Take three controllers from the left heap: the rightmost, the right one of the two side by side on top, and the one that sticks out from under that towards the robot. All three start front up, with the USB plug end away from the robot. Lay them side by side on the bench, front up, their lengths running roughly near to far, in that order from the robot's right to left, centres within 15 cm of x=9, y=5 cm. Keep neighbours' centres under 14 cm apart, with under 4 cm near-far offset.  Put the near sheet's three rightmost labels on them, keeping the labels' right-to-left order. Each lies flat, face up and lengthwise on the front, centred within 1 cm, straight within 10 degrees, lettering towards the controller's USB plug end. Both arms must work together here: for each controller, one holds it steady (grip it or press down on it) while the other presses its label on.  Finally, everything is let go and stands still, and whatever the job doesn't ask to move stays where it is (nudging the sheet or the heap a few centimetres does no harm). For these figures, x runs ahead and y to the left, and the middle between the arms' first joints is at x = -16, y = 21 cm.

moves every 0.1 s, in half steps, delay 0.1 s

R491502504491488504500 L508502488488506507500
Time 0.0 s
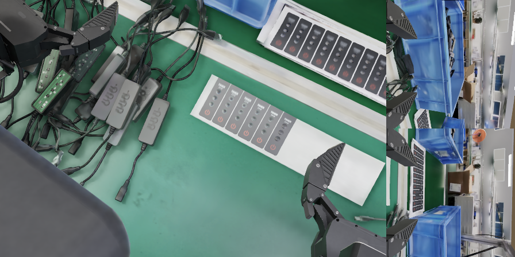C576 R567654282545525586589499454108e495630152 L470658351566525571573498432108e370634242

R482504505483478508500 L513504475474512512500
R483494508480474505500e594492474 L516492471474514514500e466500557
R483494508480472505500e607494479 L517492474473514516500e474510572
R483494510478468504500 L517492474473516516500
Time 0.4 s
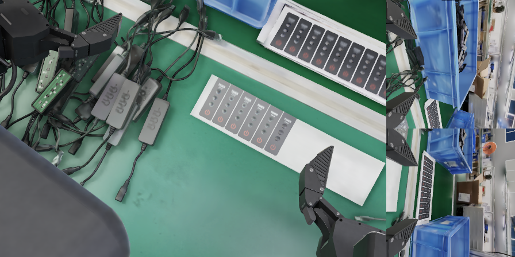C576 R562656283526540588596500471108e507630150 L473661344569547556567488427108e369636250

R485494508479470507500 L516488477474514514500
R489490511480472505500 L513490481475512514500
R489492511481472503500 L514488485475512514500e595570602
R488490513482472504500 L514486487475512514500e574546632
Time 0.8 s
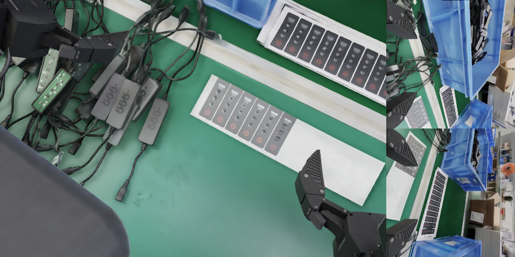C576 R557658284504556583600504493108e526631155 L477662335568565534560478423108e375644266

R489494511480472505500 L511490490475510516500e503492652
R489494511479472507500 L511500476473500524500e443444659
R491492512482472505500e610474552 L510506463472490534500e434422660
R489496511482472505500e609458550 L506520448470484544500e456416656
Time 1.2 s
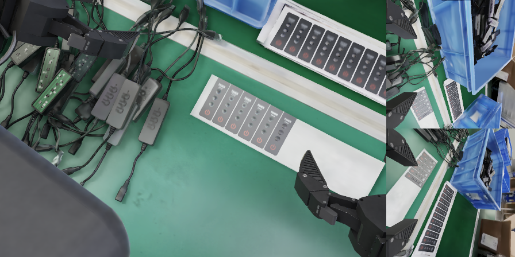C576 R552657286483567572599512513108e546630165 L481658333562574526562474426108e377643289

R490504508478472506500 L502528438469484546500e493430641
R486504507478472506500 L503526441474486543500e524444620
R488502507478472504500 L514512450480488534500
R491504504481472493500e583422547 L517506453483490531500
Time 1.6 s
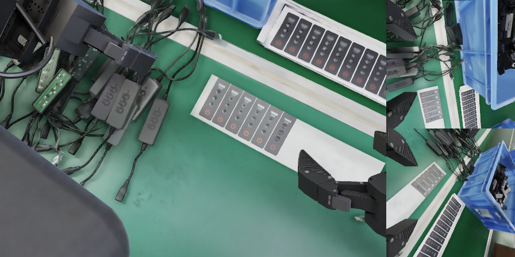C576 R549659286466576555593520530108e564621175 L482662321535593515578481440108e378628315

R498504501482474481500e573420544 L510506455485490531500e564374633
R499508496482476476500 L510506457485486533500e590372620
R496504501483476477500 L509504459486484536500e607378601
R495500503492484485500e529462539 L502504478493488527500e581408567
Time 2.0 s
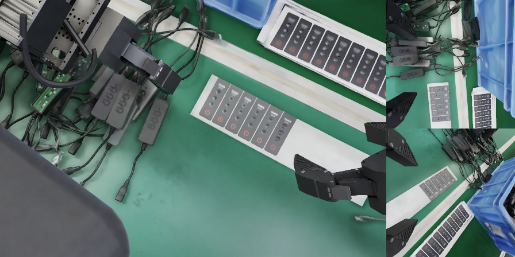C576 R548661286469587538589513544108e576610185 L485663311516599504585489449108e389610336

R493498502493484488500e526462536 L502504486496490524500e573430544
R501504496488484484500 L505502483492492521500
R498502501490484485500 L509500484494494515500
R491502502488480482500 L505500495498496508500
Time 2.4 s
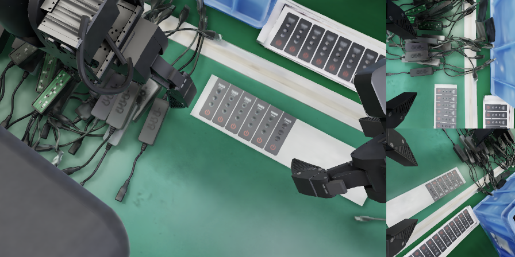C576 R548661286474592529585508553108e580604195 L486663307501600500589499455108e402598344

R492506498485476479500e520458565
R490504499483472477500e521442570 Le506464508
R499504498483474477500 Le508456510
R496506499483474477500 L500498506
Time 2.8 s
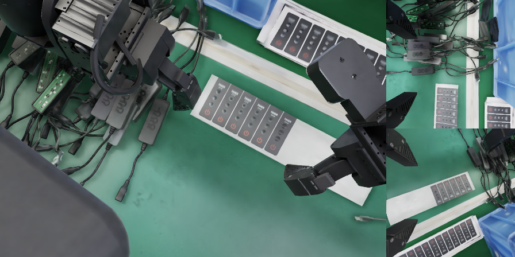C576 R546663285484598514575503566108e583595208 L486663308499600500589501455108e405595345

R499506498484474475500
R501504498483476477500
R501504498485478477500 Le507460506
R500502500491488487500 Le507462506
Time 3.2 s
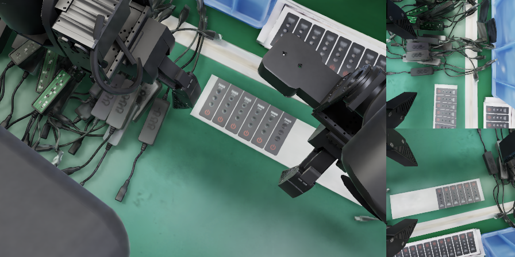C576 R545665284498600501563500578108e583585221 L486664307499600499589500455108e406592345

R504498501497496495500 L498498506
hold
hold
hold
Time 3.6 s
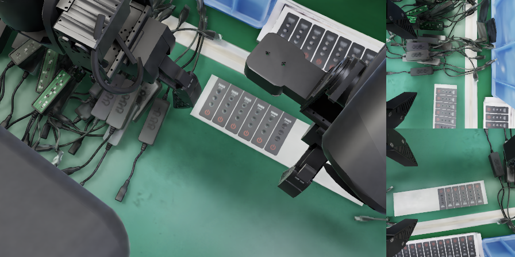C576 R545664284500600500561500579108e583582225 L486663308499600500589501455108e406589346

hold
hold
hold
hold
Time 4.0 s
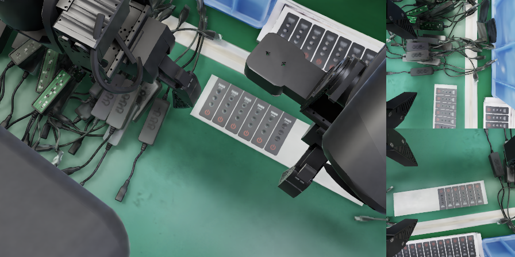C576 R545664284500600499561500579108e583581225 L486663308499600500589501455108e407589346

hold
R495518511500496500473 L501510482501496502460
R490534520500492500473 L503520466503492505460
R485552525498490499477 L500526454502492507460
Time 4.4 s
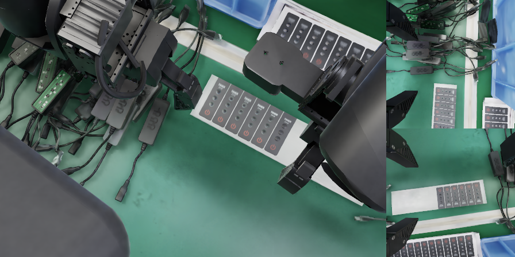C576 R544668286500600500559500581093e582582227 L487665305498600501591502458087e411589346

R485560531500490500488 L497528456502492507460e564496501
R484560529498490501500e486498538 L498534460502494507465e563492498
R485558525498490501500e485494540 L499538473502494507475
R496540524499492498500 L498542485501496504487
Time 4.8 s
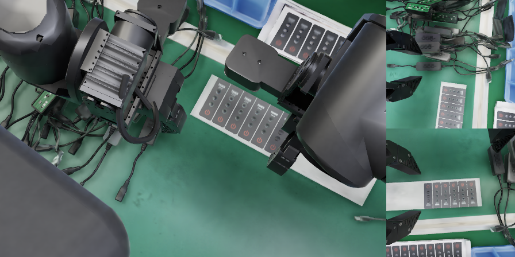C576 R541679293499600500552500585081e580583233 L487671297494600502593507463040e422590346

R496528514499494498500 L499542496499498502495e519500497
R498514508 L498526499e510490501
R499506502 L498506506
hold
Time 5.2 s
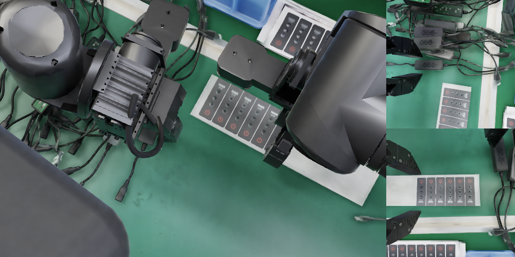C576 R541682295501600500550500586081e578583236 L487677296493600502593507464036e426591345

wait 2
R498506499 L499506502
R498512499 L499512502
R500514500 L499516502
R500514500 L500516500
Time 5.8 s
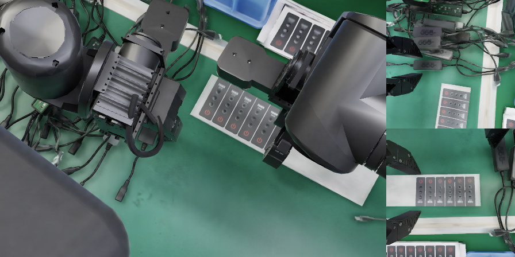C576 R540684295500600500550500587081e578584236 L487678296493600502593507464036e426591345

R500514500 L498516499e511492499
R498510499 L498510499e510486501
R498510499 L499510504
R500514500e498492506 L501512502
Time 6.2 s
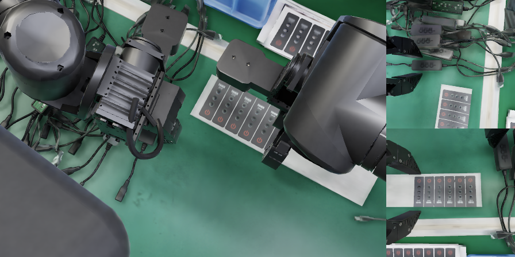C576 R540686295500600500550500586081e578585237 L487681296493600502593507464036e427591345

R501516498e498494506 L500516500
R504510501 L500512500
R501508502 L500512500
R500512500 L502512501
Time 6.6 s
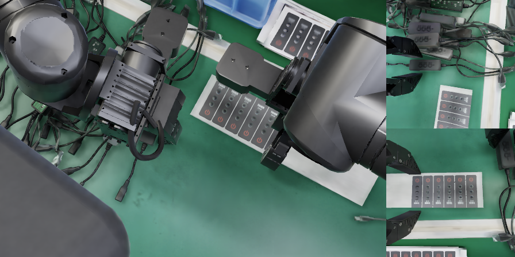C576 R540688295500600500550500586081e578585237 L487683296493600502593507464036e428591345

R501510498 L499508498
R501504498 L498504499
hold
hold
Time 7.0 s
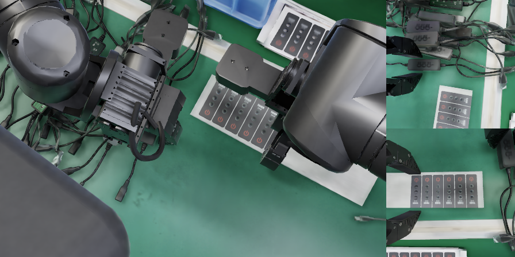C576 R540689295500600500550500586081e578585237 L487684296493600502593507464036e428592345

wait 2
R501500498500500500492 L498500501500500500479
R499496498500500500492 L495500503500500500479
R499494498500500500481 L496498501500500500484
R500494500500500500483 L498498499500500500490
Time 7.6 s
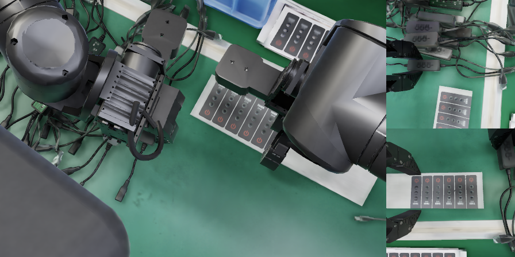C576 R540689294500600500550500587075e578585237 L486684296493600502593507464026e427592345

R501496502500500500487 L498498499500500500490
R502496501500500500491 L499500502500500500490
R502488501500500500491 L500494500
R502482501500500500491 L501486496
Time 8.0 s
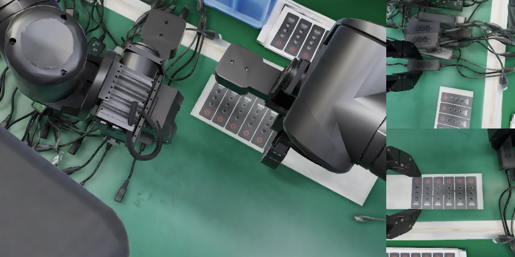C576 R540688294500600499550501587072e578584237 L486684296493600502593507464026e427592345

R501466502 L501476488
R501452504 L505470481
R502464509 L504478485
R502484507 L504490493
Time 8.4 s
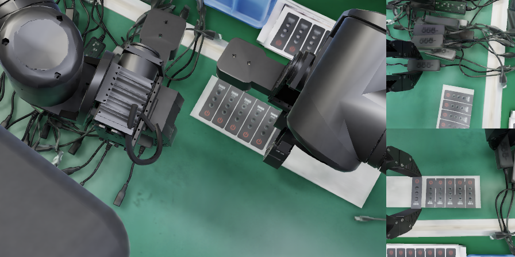C576 R540682294500600499550501587072e578581237 L486680294493600502593507464026e428591345

R499494502
R499494502
R499494502
R499496502
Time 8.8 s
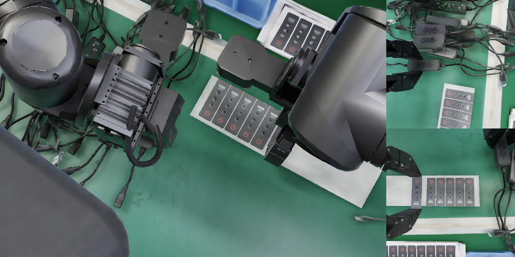C576 R540681294500600499550501587072e578581236 L486679294493600502593507464026e429591345

hold
hold
hold
R515478481 L511496468500494500490
R531454461 L520490435500488500490
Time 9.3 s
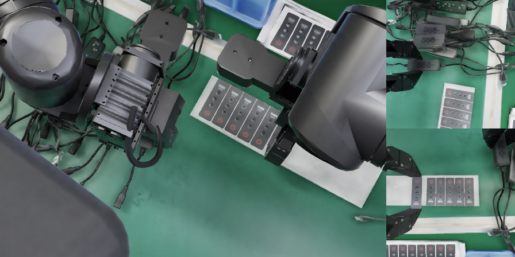C576 R541680293500600499550501587072e580579231 L487679292493600503594508467025e434592343

R548462422506502508490 L547490403499502498490
R552480392510504515490 L572490393497514495490
R554492368510506517490 L594494403496526493490
R550492368510504517490 L603498412494534492490
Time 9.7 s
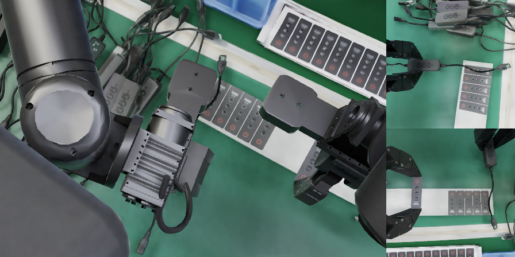C576 R551674274492599506551499586071e583577202 L500676271496600501591504458025e453596334

R543494377508504517490 L604498420496534493490
R536496390508506517490 L601498424496534493490
R526498420507506514490 L579512445496526493490e532546457
R519500445504506509490 L555528463497516495490e494608461
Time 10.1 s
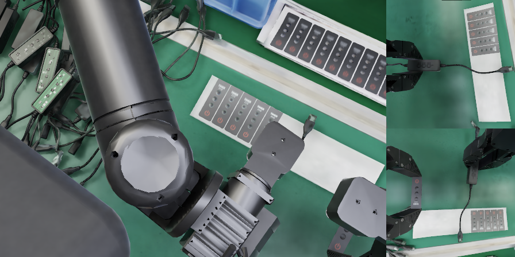C576 R559672252481598511552500586071e575583165 L520676256503600499577497436025e464600325

R512502472 L520544479498506501490
R505504491 L502546484
Re502490501 L501526498499498502514
L498512499499498502509
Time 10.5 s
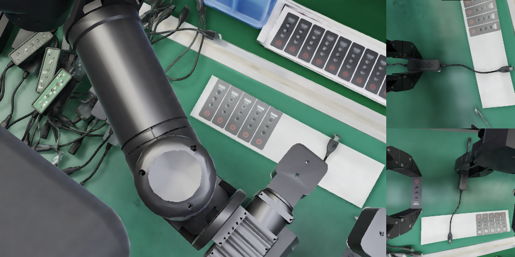C576 R560672249480597512553500585071e569586157 L523683254502600498576497435027e463612320

L500504500500500500506
hold
hold
hold
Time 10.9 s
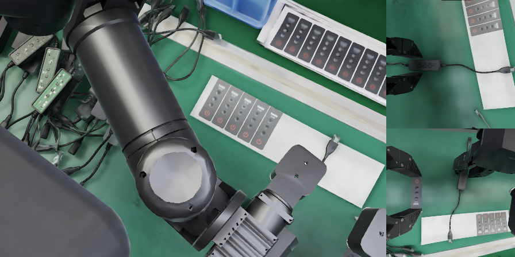C576 R560672249480597512553501585071e569585158 L523683253502600498576497435033e463613320

L498490501
L498476501
L498478508492500492500e486474529
L496488514484500481500e462476548
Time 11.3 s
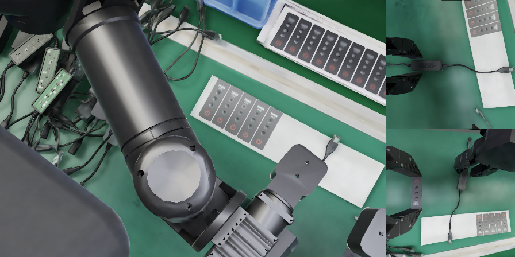C576 R560672249480597512553501585071e569585158 L523680253504600495575493435033e460612323

L489492524478498473466
L486490521473500470466
R475504501497504495490 L482490522471500469477
R449508505494508490490 L483490518470500467495
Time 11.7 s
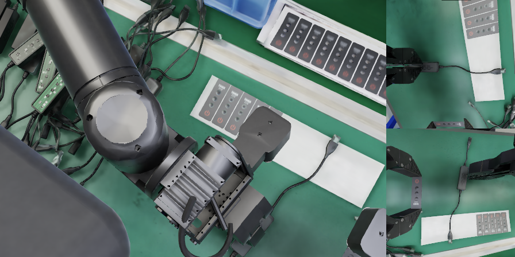C576 R560673250482598512556500583071e572583162 L522678258527594477571465439000e442611334

R405512507489508487490 L480492520470500467500
R388516509484512481490 L480492520470500467500
R395512505482506481490 L483494518474500472500
R401512506483510477490e544484760 L483496516477500477500e411510499
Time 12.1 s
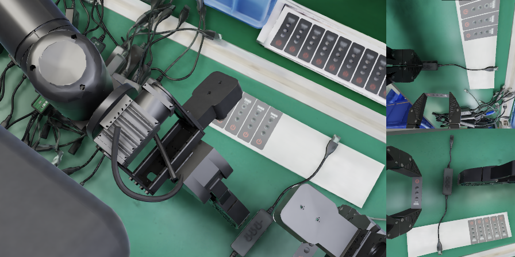C576 R544676252489599508563501578071e581579182 L520676262548577458558436450000e420613339

R405510499483508479490e524496743 L489498511484500483500e437510495
R406504495483506479490e506502723 L494502515489498489500
R427498495486502484490e496506669 L498498506493500494500
R452494495490498489490e493506610 L498502506
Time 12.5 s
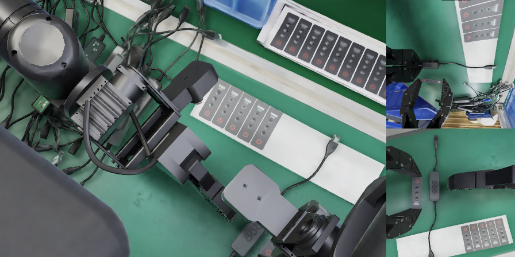C576 R533678252498600502568500574071e585577206 L518675264555568452552427456000e410613339

R478496498495496495490e495504550
hold
hold
hold
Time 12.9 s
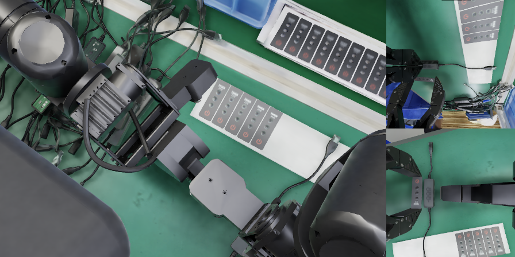C576 R530677252501600500566500575071e585578217 L518675264555568451552427456000e409613339

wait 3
R494508507
R489516511
R484522512
R483522510
R490526506
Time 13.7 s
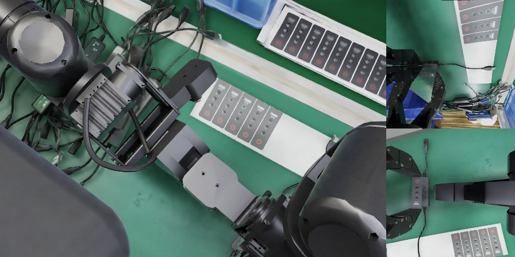C576 R528681255501600500566499575071e584580221 L518675264555568451552427456000e409613339

R496528499
R498520493498502501514 L508504492
R497512495498502501513 L518508486
R499512498500500500510e499496504 L525510478
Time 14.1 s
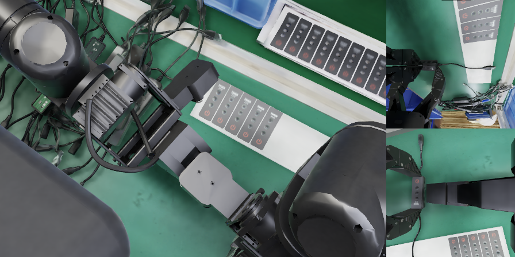C576 R527684255500600500567500574079e583582223 L520676263555568451552427456000e411614339

R499516498500500500505e498498506 L527512476
R501510496 L515508483
R501504498 L512506487
L514508487
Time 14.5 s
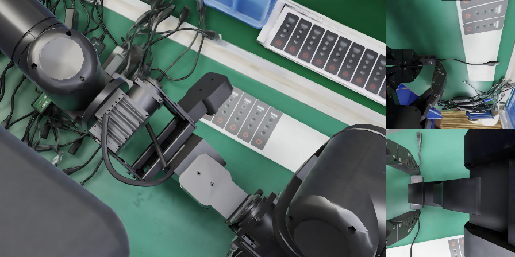C576 R527686255501600500567500575083e583582223 L524677259555568451552427456000e416617338

R501502498500500500481 L514512485
R501500498500500500481 L511516490
R499498498499500502485 L507516489
R500496500500500500489 L502514492
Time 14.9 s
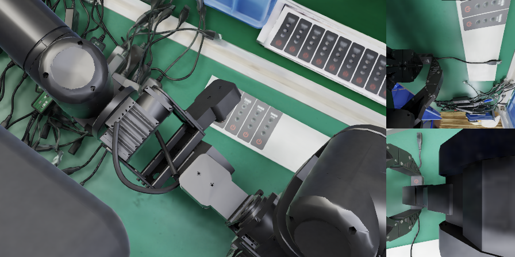C576 R527686255500600500567500575075e583581223 L527679258555568452552427456000e419618337

R500496500500500500489 L500512494
R502496501500500500489 L499512498
R503498503 L497510495e496512493
L497510497e493512494
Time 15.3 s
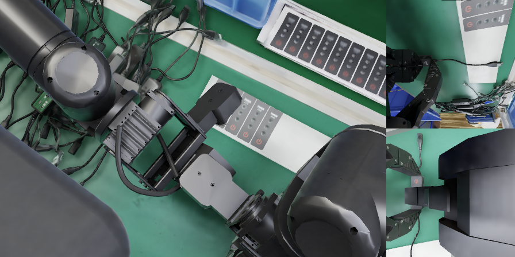C576 R527686255500600499567501574075e583581223 L527681257555568451551426456000e419619336

L494510498
R501498502 L494510500
L494510500
L494510500
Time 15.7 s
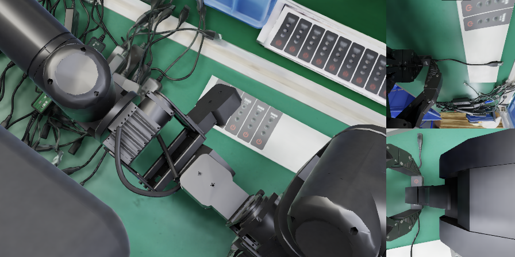C576 R527686255500600499567501574075e583581223 L527681257556567451551426456000e419620336

L494510500
L494510500
L494510500
L494510500
L494510498
L494510498
L492510500
L491500502
L489490503
R500500500500500500514 L470480519
R501502498500500500506 L456472532
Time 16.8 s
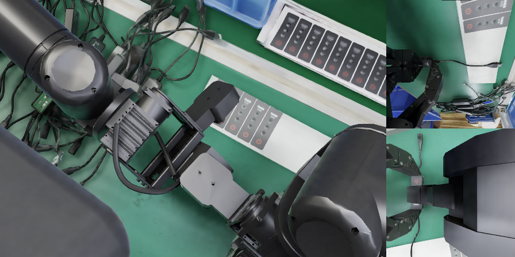C576 R527685255500600500567500574076e583581223 L524679259555568451552427456000e414618337

R501488498 L443462549504498501514
R499474498 L433454557503498503506
R504454522 L428466559517492515510
R509444542 L431482562530484527507e453482498
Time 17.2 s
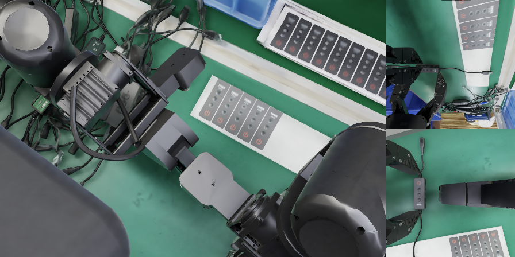C576 R527680255500600499567501574081e583578224 L511674272552575458558433454006e402611339

R520464588502490499500 L431480548531482531517e472496495
R524488620502480499500 L433484550531482531514
R523502630502480499500 L431486550533482532521
R521508624500480500500e472484565 L432486554533482532515
